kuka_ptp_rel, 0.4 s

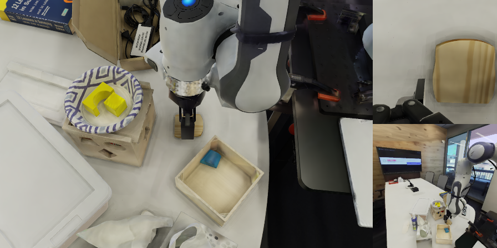R joints 16 47 0 -137 6 184 4, 416 114 33, -1 0 -100, -9 100 0, 80. Camera 392 456 680, 4 -45 -89, -100 -8 0

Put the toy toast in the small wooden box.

PTP_REL {A1 -0.10, A2 0.98, A3 0.02, A4 0.69, A5 -0.17, A6 0.26, A7 -0.17}
GRIP(79.3)
